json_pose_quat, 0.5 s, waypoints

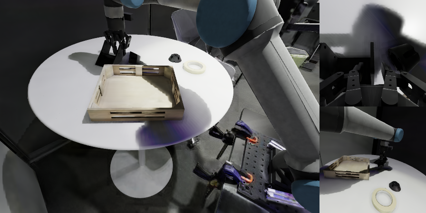R 835 -118 54, 0 -1 -100, -99 -15 0, 36. Camera 322 431 388, 32 -65 -69, -87 -49 7
{"arm": {"position": [0.835, -0.118, 0.054], "rotation": [0.004, 0.757, -0.654, 0.003], "gripper": 0.036}}

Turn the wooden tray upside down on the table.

{"arm": {"position": [0.832, -0.111, 0.083], "rotation": [0.003, 0.762, -0.647, 0.001]}}
